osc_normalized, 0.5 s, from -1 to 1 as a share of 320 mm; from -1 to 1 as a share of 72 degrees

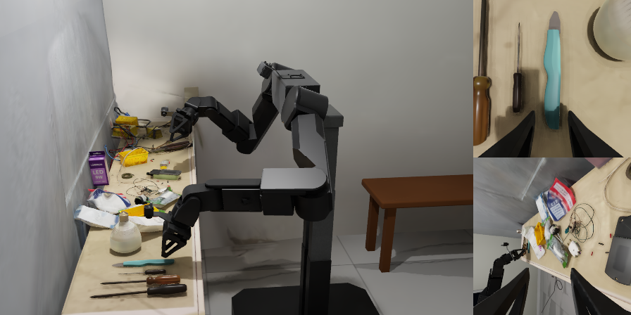R 528 -171 174, 53 73 -42, 1 -50 -86, 45. L 546 458 44, 47 0 -88, 1 -100 1, 36. Base. Camera 484 1768 787, -9 -93 -34, -99 10 0

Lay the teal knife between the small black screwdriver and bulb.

[0.000, 0.000, 0.000, 0.000, 0.000, 0.000, 0.09, -0.151, 0.057, 0.317, 0.016, -0.121, -0.001, 0.27, 0.000, 0.000, 0.000]
